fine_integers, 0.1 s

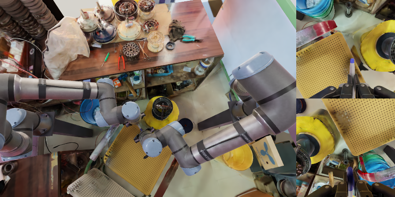R -96 5 56, 30 16 -94, -49 87 0, 12. L -29 41 62, 0 1 -100, 48 -88 -1, 7. Camera -178 -29 962, 31 -1 -95, -6 -100 0
-9561,523,5586,-7034,27149,1195,1159,-2944,4131,6239,-30350,-7832,-18,728

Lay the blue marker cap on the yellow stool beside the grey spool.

-10023,200,5490,-7036,27131,1168,23,-2951,4099,6245,-30354,-7848,-9,31
